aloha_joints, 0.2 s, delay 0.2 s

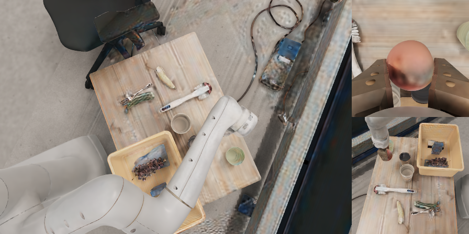R joints 6 57 34 43 -29 86 -148, 742 -87 157, -1 1 -100, -1 -100 -1, 67. Camera 543 -81 1085, 6 10 -99, 91 -42 1
[0.105, 0.998, 0.594, 0.751, -0.506, 1.493, -2.588, 0.50]

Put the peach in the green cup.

[0.041, 1.104, 0.445, 0.501, -0.412, 1.576, -2.827, 0.20]
